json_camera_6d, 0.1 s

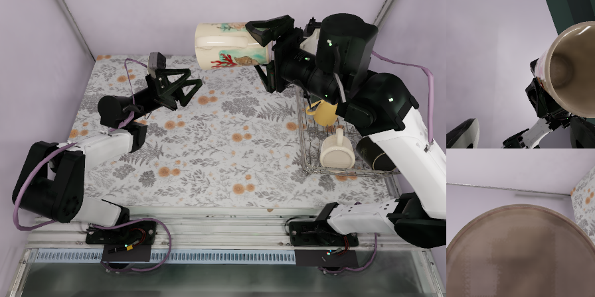R 63 -200 526, -65 -55 52, 22 52 83, 79. L -75 -165 636, 89 -37 -25, -31 -12 -94, 63. Camera 846, 1 -50 -87
{"right": {"position": [0.063, -0.200, 0.526], "rotation": [0.728, -0.649, 0.219, 0.216, 0.521, 0.826], "gripper": 0.079}, "left": {"position": [-0.075, -0.165, 0.636], "rotation": [-0.322, -0.920, 0.223, -0.311, -0.119, -0.943], "gripper": 0.063}}

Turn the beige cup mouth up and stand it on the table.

{"right": {"position": [0.062, -0.210, 0.502], "rotation": [0.732, -0.643, 0.226, 0.139, 0.466, 0.874], "gripper": 0.039}, "left": {"position": [-0.071, -0.183, 0.627], "rotation": [-0.314, -0.928, 0.198, -0.291, -0.104, -0.951], "gripper": 0.062}}
